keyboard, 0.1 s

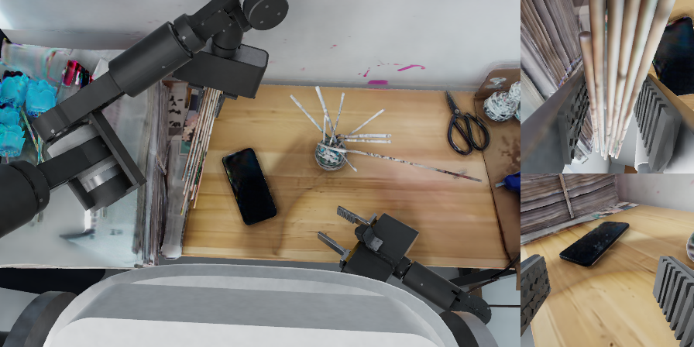R 141 944 195, -78 23 58, 62 16 77, 60. L -93 826 391, -25 92 -29, 96 20 -18, 28. Camera 1022, 0 95 30, 100 0 0

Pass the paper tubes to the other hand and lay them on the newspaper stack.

L> a22 r3 w1 k1 l2 x5
